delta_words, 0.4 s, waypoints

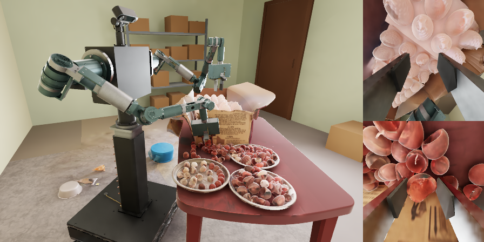R 157 530 1086, 19 95 24, -98 16 15, 41. L 238 251 1296, 0 100 0, -82 0 -57, 40. Camera 578, 0 34 94, 100 0 0

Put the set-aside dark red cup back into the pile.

R down 1 tipaway 0 close 1 L right 0 close 1
